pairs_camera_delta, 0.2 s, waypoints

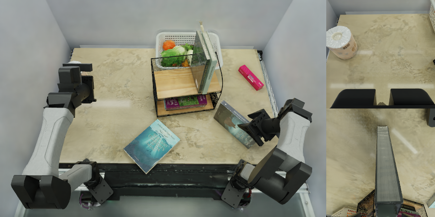R 347 51 885, -29 19 94, -75 57 -35, 68. L -292 -50 852, 0 -30 95, 100 2 1, 0. Camera 939, 1 -49 -87

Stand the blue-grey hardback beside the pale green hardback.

R: position x=-2 y=-3 z=-1 rotation rx=+1.1 ry=+0.4 rz=-0.3 grip=+1 | L: position x=-1 y=+0 z=+0 rotation rx=+0.3 ry=-0.4 rz=-0.2
